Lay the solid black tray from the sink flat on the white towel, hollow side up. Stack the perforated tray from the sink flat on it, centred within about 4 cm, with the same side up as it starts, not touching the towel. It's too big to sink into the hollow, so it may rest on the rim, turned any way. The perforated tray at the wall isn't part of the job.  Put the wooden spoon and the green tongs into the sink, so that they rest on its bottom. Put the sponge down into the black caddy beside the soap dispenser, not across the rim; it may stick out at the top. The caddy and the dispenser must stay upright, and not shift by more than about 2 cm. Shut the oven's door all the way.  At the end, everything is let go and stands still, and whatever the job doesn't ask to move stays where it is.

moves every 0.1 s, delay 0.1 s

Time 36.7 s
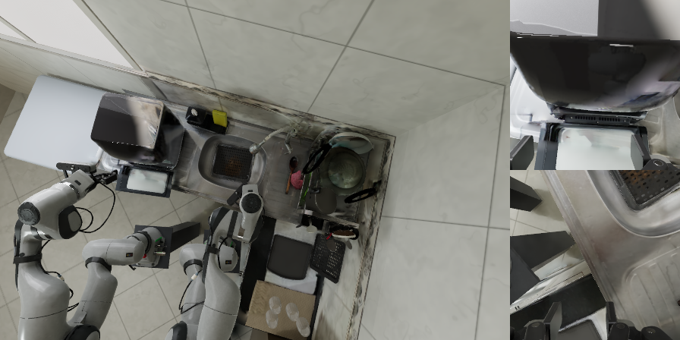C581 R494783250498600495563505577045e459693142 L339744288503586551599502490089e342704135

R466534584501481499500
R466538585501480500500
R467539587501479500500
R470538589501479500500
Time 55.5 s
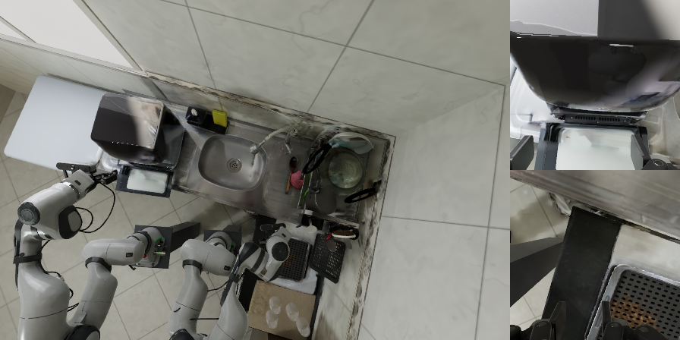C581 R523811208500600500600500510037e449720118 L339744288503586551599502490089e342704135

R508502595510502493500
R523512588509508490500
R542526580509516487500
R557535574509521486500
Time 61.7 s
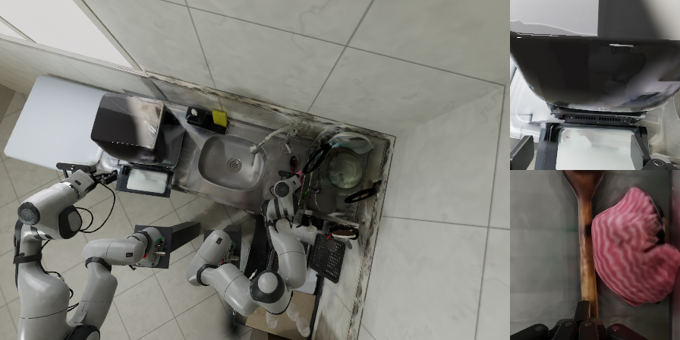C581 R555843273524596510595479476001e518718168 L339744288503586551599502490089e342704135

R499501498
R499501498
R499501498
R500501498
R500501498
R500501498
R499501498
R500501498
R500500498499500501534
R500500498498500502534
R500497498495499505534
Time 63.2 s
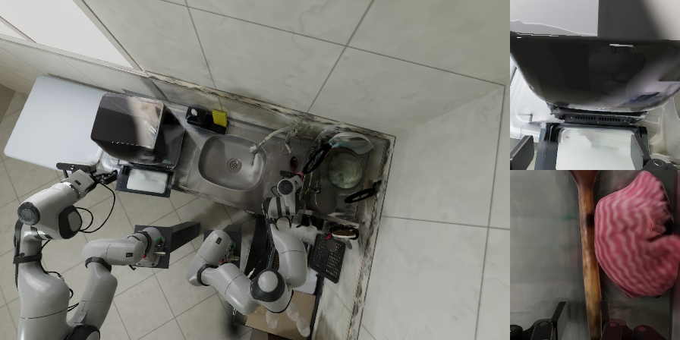C581 R556844270518598502596483477035e519718169 L339744288503586551599502490089e342704135

R499487508497497506500
R499488509499497504500
R499488508500497503500
R499490508500498503500
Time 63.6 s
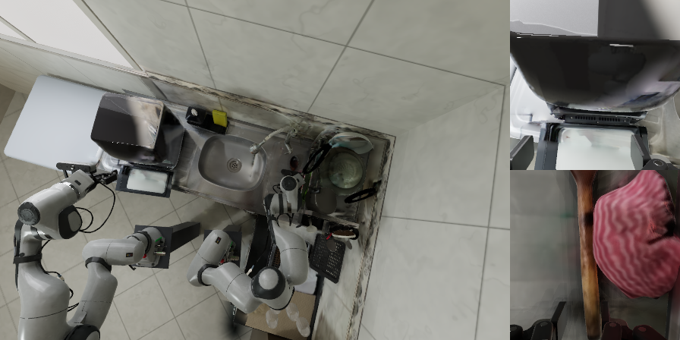C581 R556843270515599499596485478035e519718171 L339744288503586551599502490089e342704135

R499491507500498503500
R500495507
R500499506
R500501505
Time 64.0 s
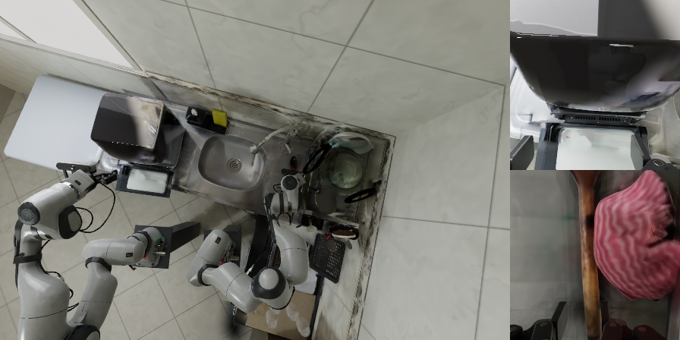C581 R555843271515599499597486479035e520719171 L339744288503586551599502490089e342704135

R501503505
R502502504
R502501505
R503498505
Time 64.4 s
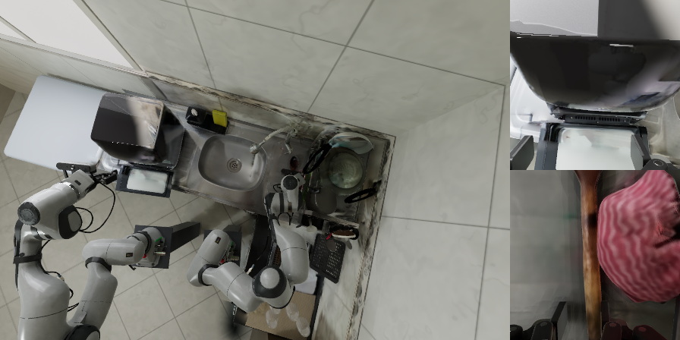C581 R555845271513599499597487478035e520720171 L339744288503586551599502490089e342704135

R500500500500500500500
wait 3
R500500500500500500466
R500500500500500500466
R500500500500500500466
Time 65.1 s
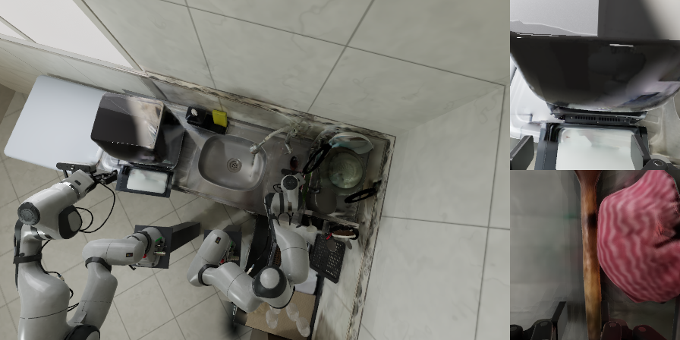C581 R555845271513599499597487478018e520720171 L339744288503586551599502490089e342704135

R501500500500500500483
R501500500500500500487
R501500500500500500487
R501500500500500500487
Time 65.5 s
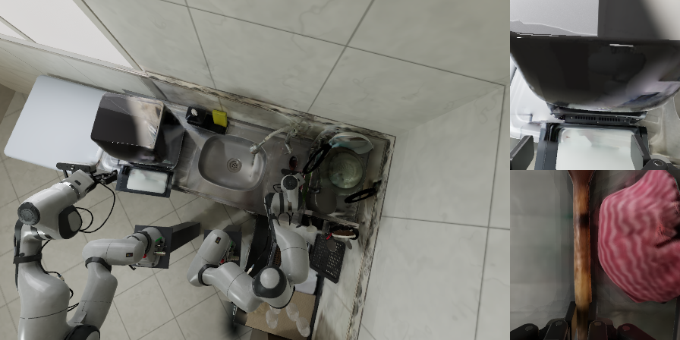C581 R555844271513599499597487478014e520719171 L339744288503586551599502490089e342704135

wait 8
R497494500
R494488500
R485474500500499500490
R475461501501497500490
R454457501502490500490
R438460498503484499490
R423470493502477498490
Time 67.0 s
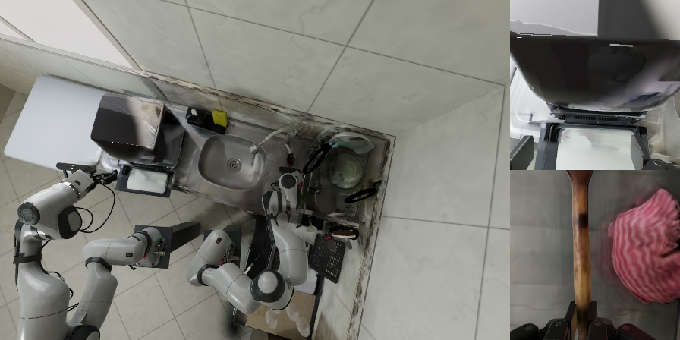C581 R547836275513599504598488484014e518717168 L339744288503586551599502490089e342704135

R414479491502473497490
R412487493502471496490
R415494495502471495490
R420505500500473495490
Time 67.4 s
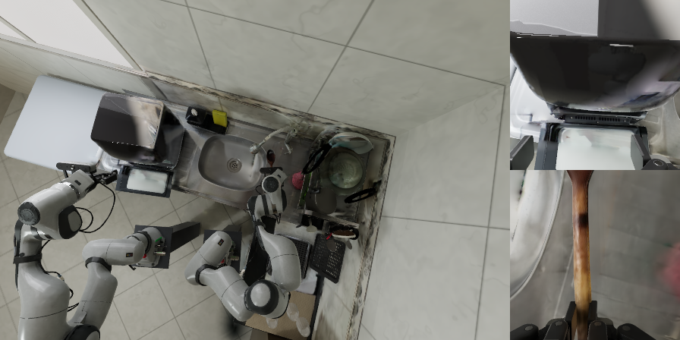C581 R523830277510599511599489509014e514714164 L339744288503586551599502490089e342704135

R425514505499475495490
R431527511496478494490
R436537518494480494490
R446545521494484494490
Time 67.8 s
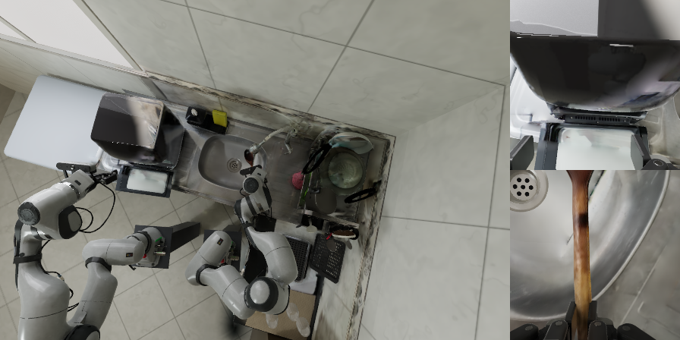C581 R501836281509599512594488532014e516714172 L339744288503586551599502490089e342704135

R457549523494488494490
R476549522496492494490
R489550520497496495490
R499550517498499497490
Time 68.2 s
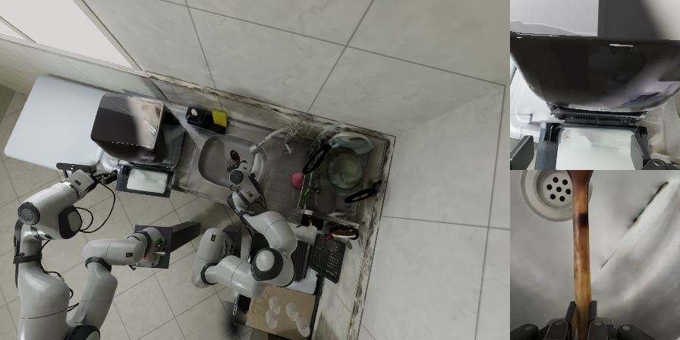C581 R490851287512599506589486544014e522718193 L339744288503586551599502490089e342704135

R502550515
R502545512
R500540510e515541513
R498530508e512534507
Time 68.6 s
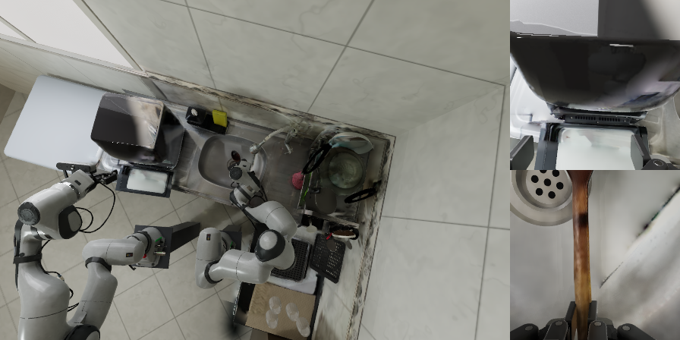C581 R491866290513599504588486545014e525727203 L339744288503586551599502490089e342704135

R498521507
R498512506
R500505505
R501499505502501498490
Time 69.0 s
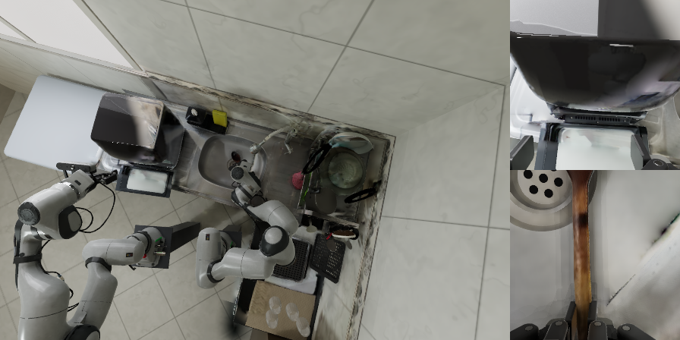C581 R490873291511599504589488545014e527735205 L339744288503586551599502490089e342704135

R501496504502501498490
R502495504502501498490
R501495503502501498490
R501495503502501498490
R501495503502501498490
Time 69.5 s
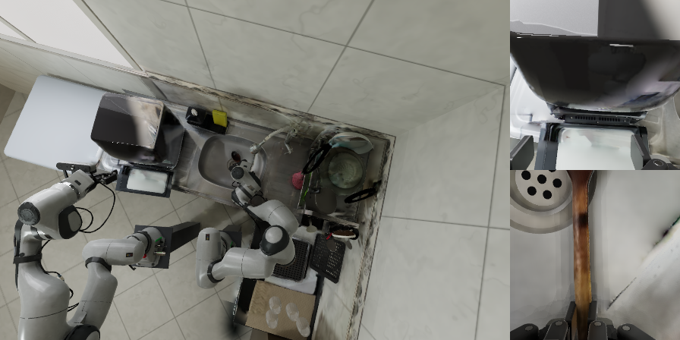C581 R491873291511599504589488544014e527736205 L339744288503586551599502490089e342704135

R501495502
R501495501
R501496500
R501496498
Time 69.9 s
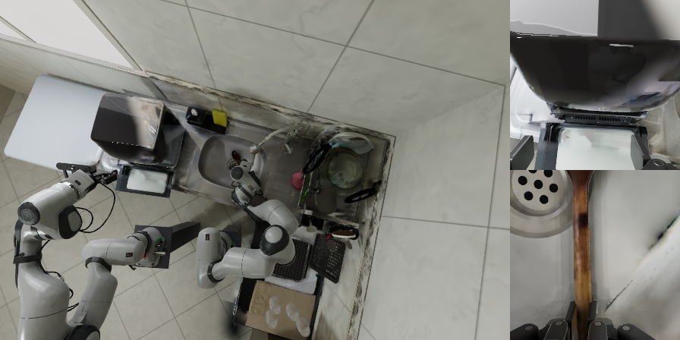C581 R490873292512599506589487544014e527736205 L339744288503586551599502490089e342704135

R501497497
R501497497
R501498497
R501498497
R502498497
R502498498
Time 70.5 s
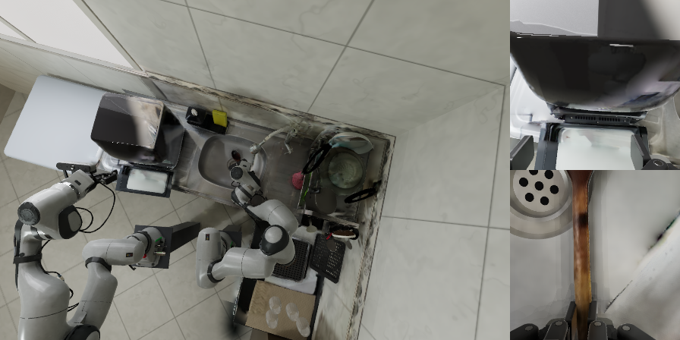C581 R490872292513599506589486544014e527735205 L339744288503586551599502490089e342704135

R501499499
hold
hold
hold
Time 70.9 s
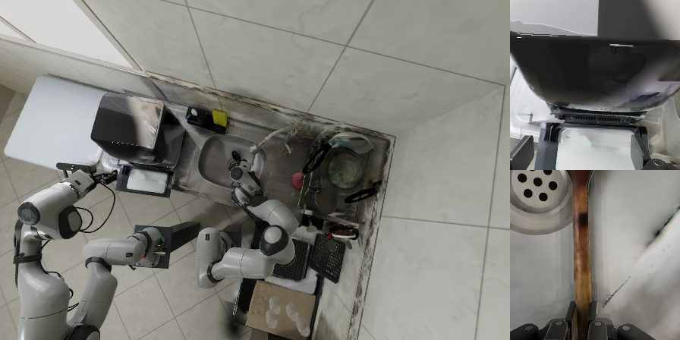C581 R491872292513599505589486544014e527734205 L339744288503586551599502490089e342704135

hold
R499500500500500501521
R499500501500500501521
R499500501500500501521
R499500500500500501511
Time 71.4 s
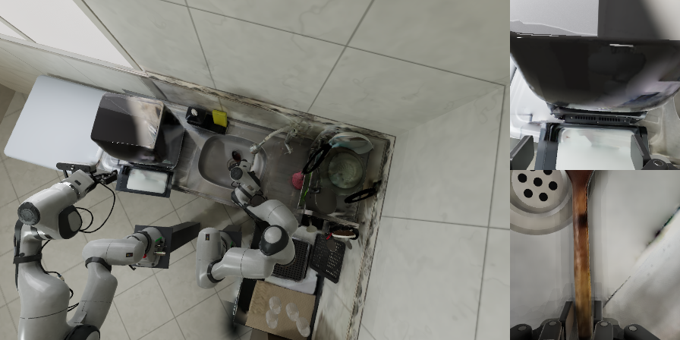C581 R491872292513599505589485544035e527734205 L339744288503586551599502490089e342704135

R499494500
R499487500
R500468497502503500493
R502451493503505500493
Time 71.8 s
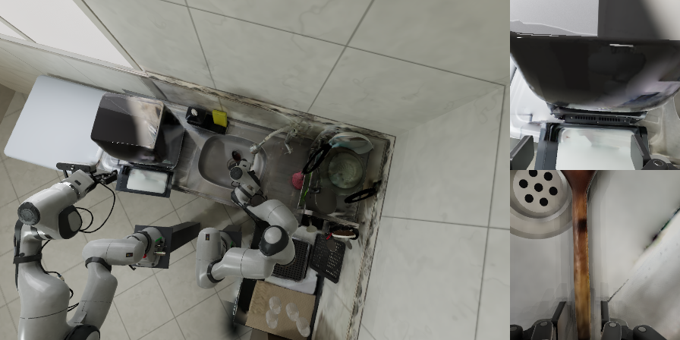C581 R490869293513599508589485544034e526732203 L339744288503586551599502490089e342704135

R506433482508512498493
R510421473512518495500
R522422465512522492500
R533429461511522489500e460435434
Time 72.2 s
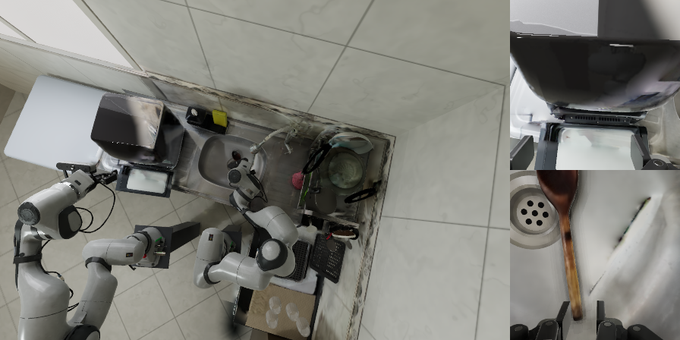C581 R494845291519596519594476524028e521719189 L339744288503586551599502490089e342704135

R555445463505521485500e460445449
R571457468501519483500
R584466474497519481500
R590468480496518480500
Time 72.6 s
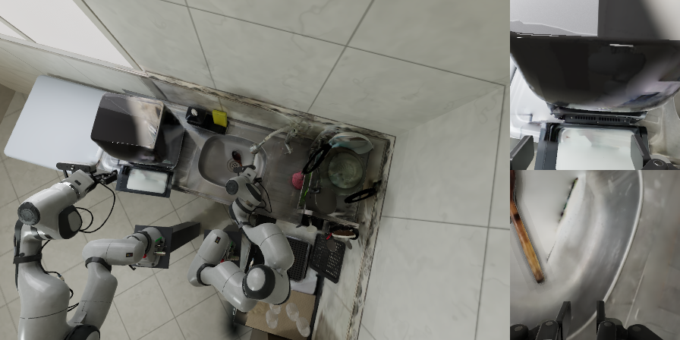C581 R510833282536592518592462508028e513707177 L339744288503586551599502490089e342704135

R590469487495517481500
R590469494495516483500
R585471505495514486500
R579475512495512489500
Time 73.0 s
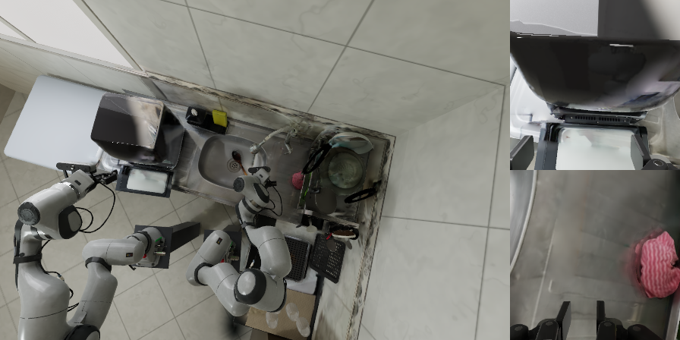C581 R536825278554584507584446496028e508701177 L339744288503586551599502490089e342704135

R570481522495510494500
R563487530494507498500
R556491531493505500500
R552495529494503502500
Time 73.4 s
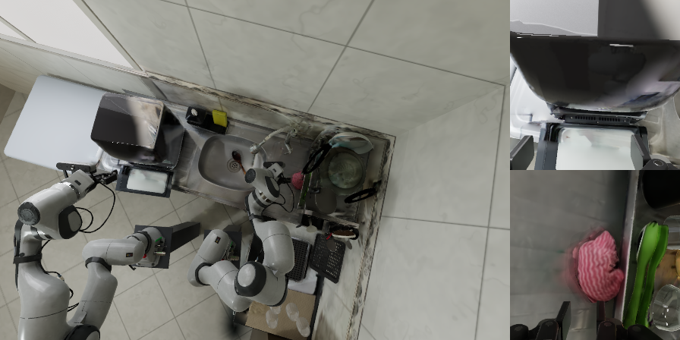C581 R555820283561579500579439491028e509701182 L339744288503586551599502490089e342704135

R544502521495502503500
R539508514496502505500
R531513507497501506500
R525515505497501507500
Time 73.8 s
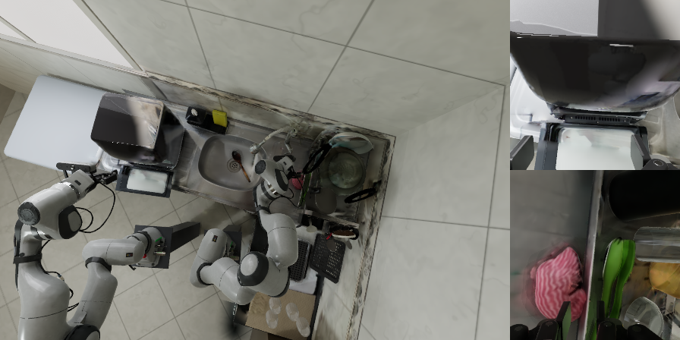C581 R568817287563577497577437491028e511703188 L339744288503586551599502490089e342704135

R517515505498500507500
R512514507498500506500
R507512508498500506500
R505511508498499505500
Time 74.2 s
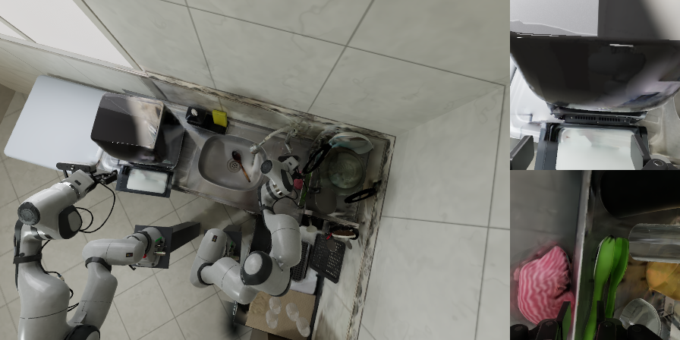C581 R571819286562579496578438491028e513705187 L339744288503586551599502490089e342704135

R504510508498499505500
R504510507498499505500
R504509507498500505500
R504509507499500505500
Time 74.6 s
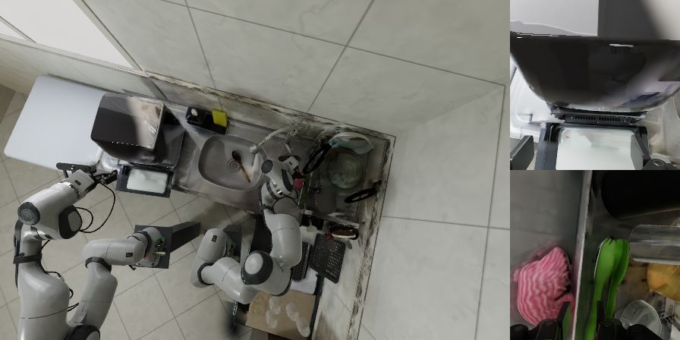C581 R572819287561579496578439491028e514707188 L339744288503586551599502490089e342704135

R502509506499500505500
R500509504499500504500
R499506502
R499502501
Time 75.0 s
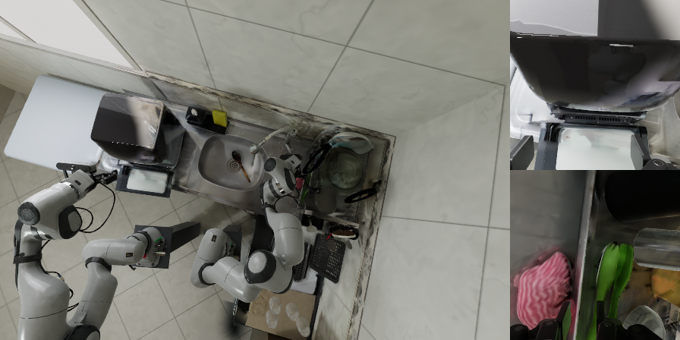C581 R573822288558581495581442492028e516709188 L339744288503586551599502490089e342704135

R499498500
R500496499
R500495498
R500495498
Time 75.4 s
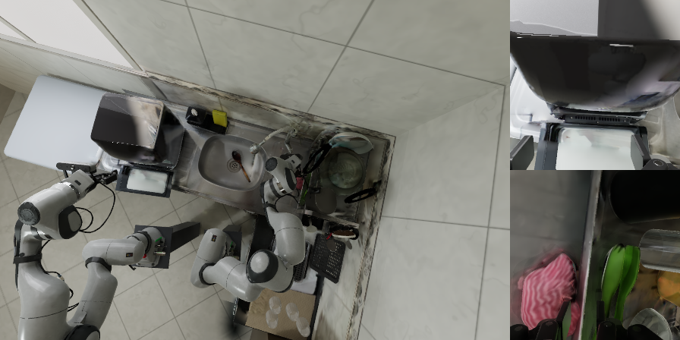C581 R572822289557582495581443492028e517711188 L339744288503586551599502490089e342704135

R500495498
R500495498
R500496498
R500496497
R500497496
R500497496
R499498497
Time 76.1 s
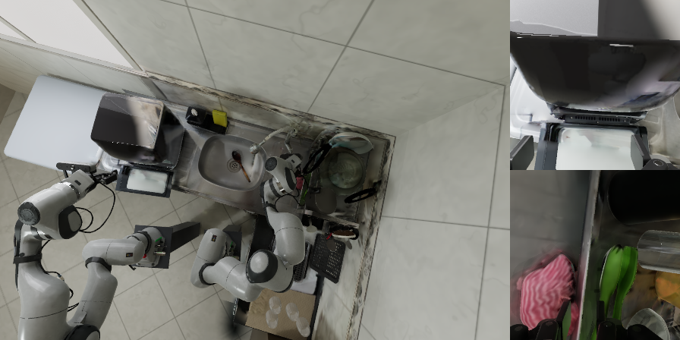C581 R573821289558581495581442492028e517710188 L339744288503586551599502490089e342704135

R498500497
R498501498
R498501498
hold
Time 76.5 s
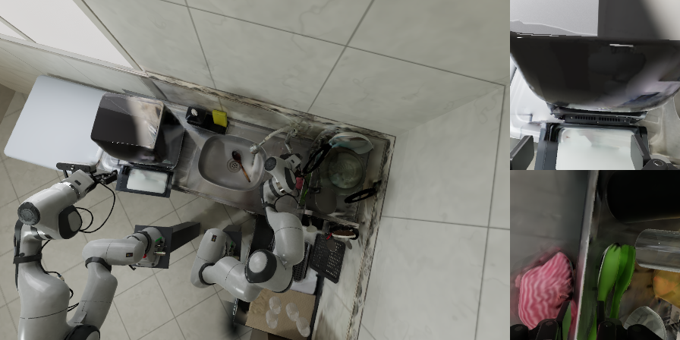C581 R572821288559581495581441493028e516709188 L339744288503586551599502490089e342704135

hold
hold
hold
hold
hold
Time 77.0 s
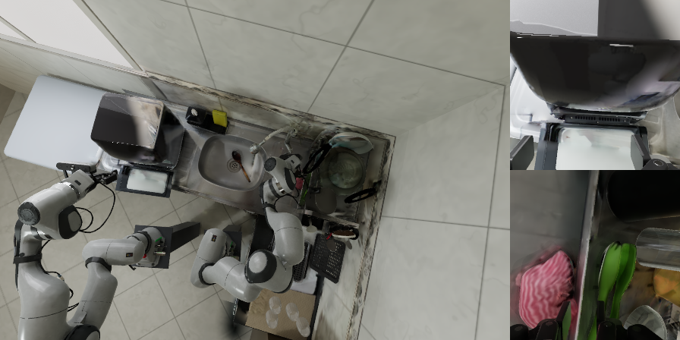C581 R573821287558581494581441493028e516709188 L339744288503586551599502490089e342704135

hold
hold
R500500502
R502501501
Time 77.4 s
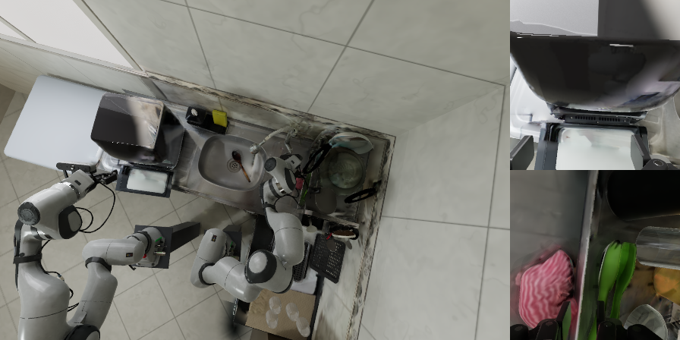C581 R573821287558581494581441492028e516709188 L339744288503586551599502490089e342704135

R505502501
R512506499501501500500
R518509498
R525512498501502499500
R529514499
R531515502501501498500
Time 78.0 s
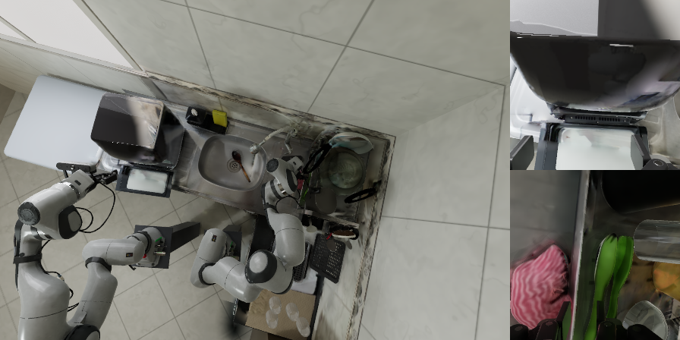C581 R577823283558581492580441489028e516710187 L339744288503586551599502490089e342704135

R532516505
R529519508
R526522511
R523526513
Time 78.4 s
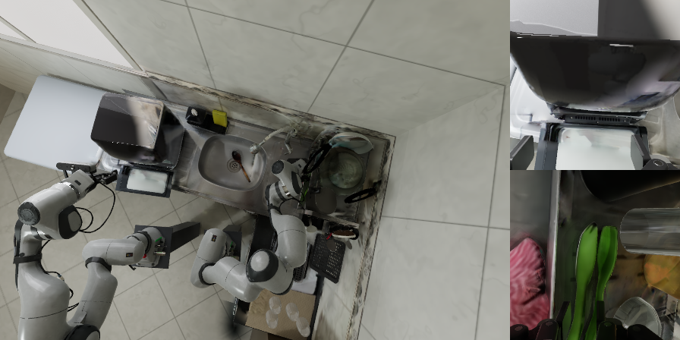C581 R583824281559580491579440488028e517711187 L339744288503586551599502490089e342704135

R521528514
R518526514
R516524514
R513520514
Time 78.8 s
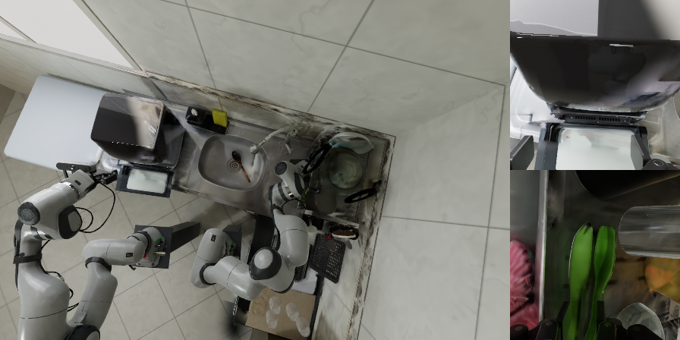C581 R586829281559580491579440487028e519714188 L339744288503586551599502490089e342704135

R512517513500497499500
R510514513500497499500
R510513513500497499500
R509512513500497499500
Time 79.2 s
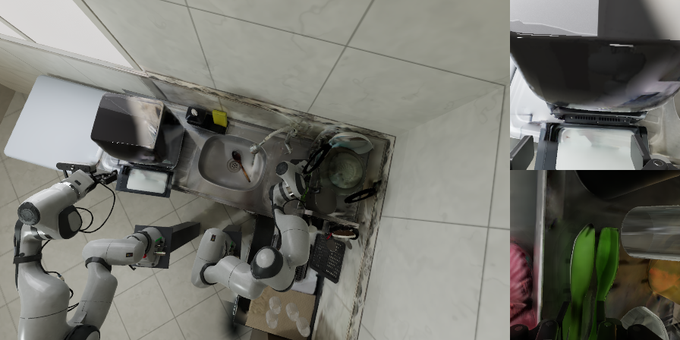C581 R587830281559580491579441487028e520716188 L339744288503586551599502490089e342704135

R509512512500497499500
R507512511
R504511508
R502507504
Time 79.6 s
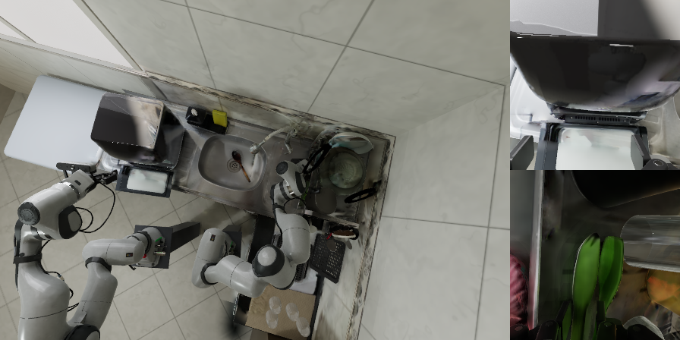C581 R589832284560580493579440488028e522718189 L339744288503586551599502490089e342704135

R501502500
R501498498
R499497497
R498497497
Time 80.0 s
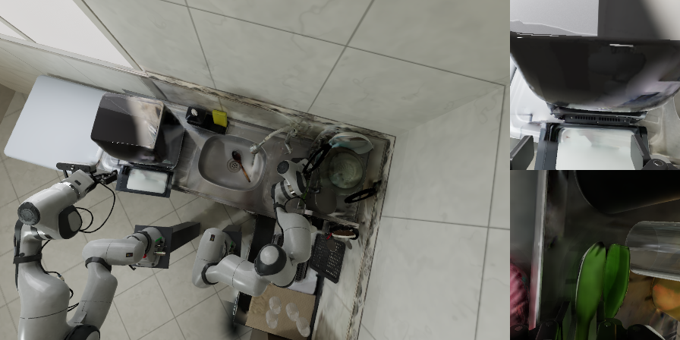C581 R590834285560580493579440488027e523720190 L339744288503586551599502490089e342704135

R498497497
R498497498
R498497498
R498497498
R498497498
R498498498
R498498497
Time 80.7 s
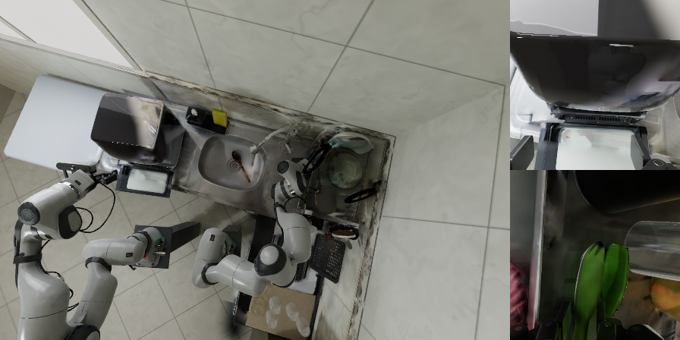C581 R590833285560580493579440489027e523720190 L339744288503586551599502490089e342704135

R498499497
R498499497
R499499497
R499498497
R500498498
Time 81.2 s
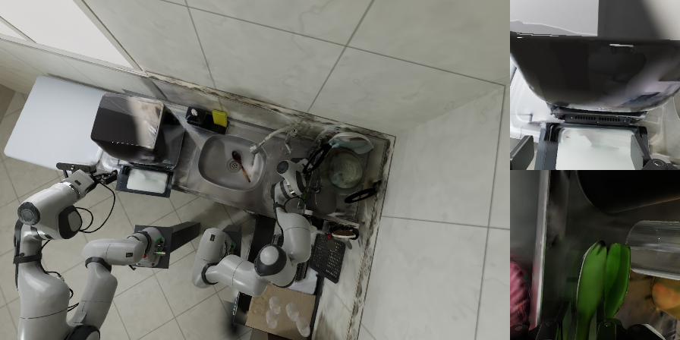C581 R589833285560580493579440489027e523720189 L339744288503586551599502490089e342704135

R500498499
hold
hold
hold
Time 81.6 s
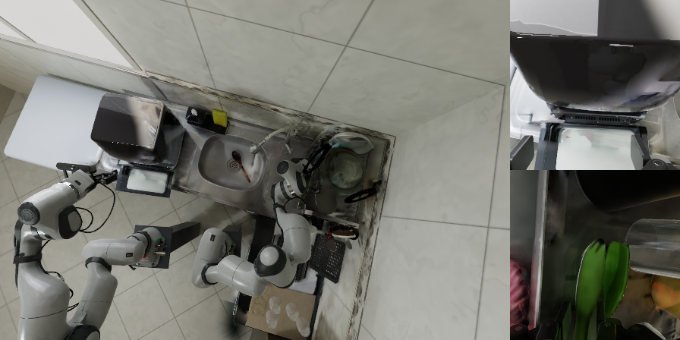C581 R589833284560580493579440489027e523720189 L339744288503586551599502490089e342704135

hold
hold
hold
hold
R500502500500500501489
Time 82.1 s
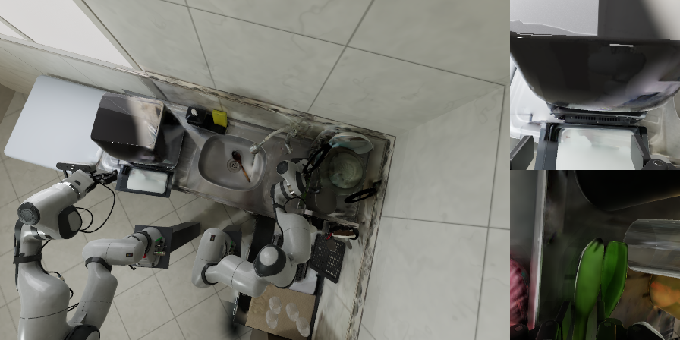C581 R589833284560580493579440489027e523720189 L339744288503586551599502490089e342704135

R501503500500500501489
R501504500500500501490
R502505500
R502505500500500500484
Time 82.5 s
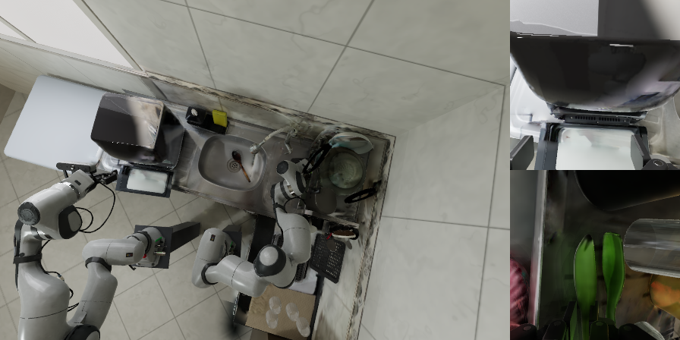C581 R589833284560580493579440489017e523720189 L339744288503586551599502490089e342704135

R502505500500500500484
R502505500500500500484
R502504501500500500494
R502504501500500500494
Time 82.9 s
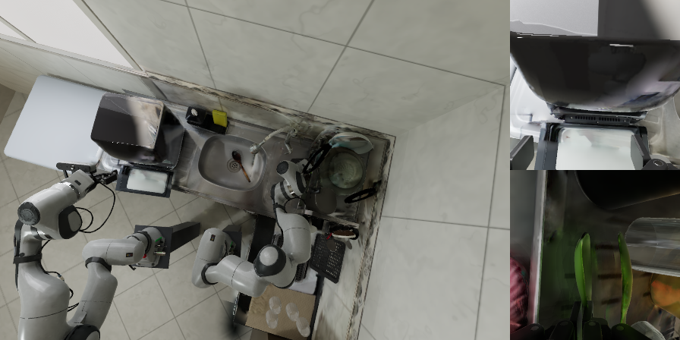C581 R589833284560580493579440489007e523720189 L339744288503586551599502490089e342704135

R502504501500500500494
R501504501
R501504502
R501503503
R501501503
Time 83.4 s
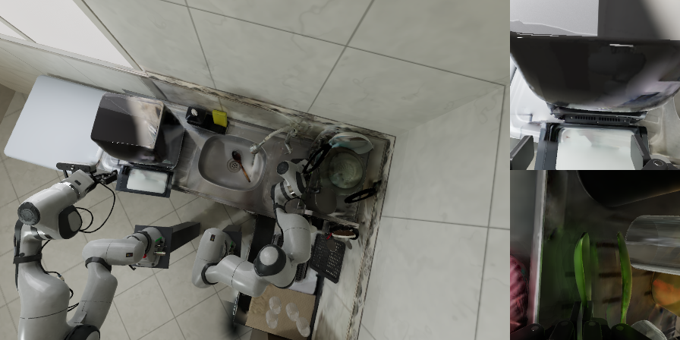C581 R590834283560580492579440489006e523720189 L339744288503586551599502490089e342704135

R501501503
R501501503
R501501503
R501501503
R500501502
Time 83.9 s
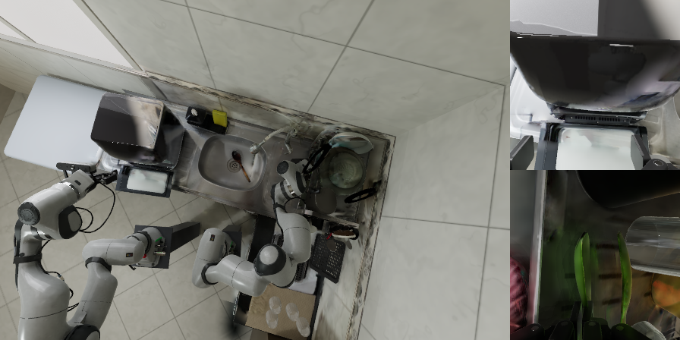C581 R590834284560580492579440489006e523720190 L339744288503586551599502490089e342704135

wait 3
R499498501
R498496501500500499494
R495489501500500497494
R492483500499500496494
R486476499499500495494
R481470496498501493494
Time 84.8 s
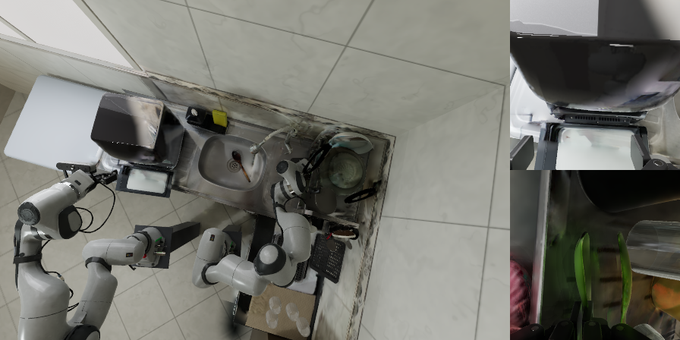C581 R589833286560580493579440490006e522719190 L339744288503586551599502490089e342704135

R474466491498501493494
R469464486497502493494
R462465482497502495494
R456467478498502496494
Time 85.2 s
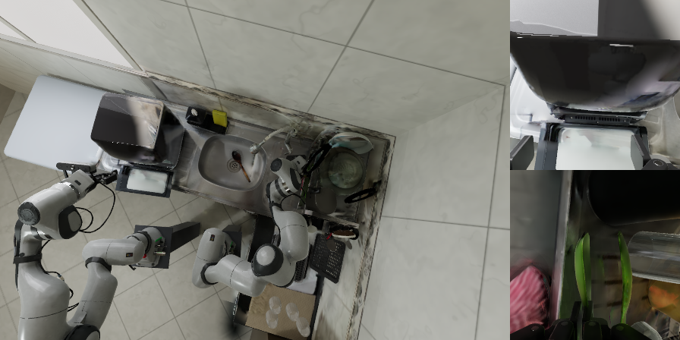C581 R581827289563578495577437490006e520715190 L339744288503586551599502490089e342704135

R444474474500502498494
R435480472501501499494
R424487469502500500494
R417493468503499501494e469466475
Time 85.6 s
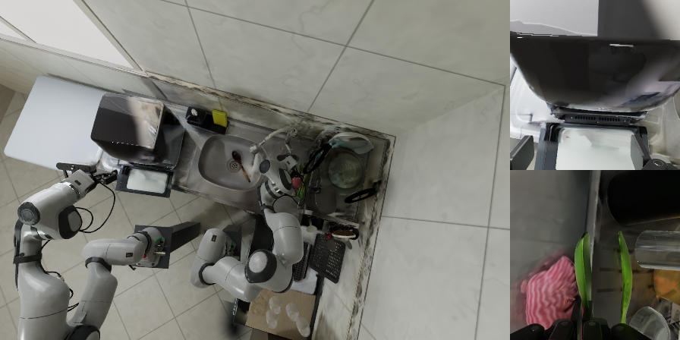C581 R565822288563578499577438489006e515708187 L339744288503586551599502490089e342704135

R412497467503497504494e470469473
R409500467502495506494
R407503468499493510494
R406506468496491513494
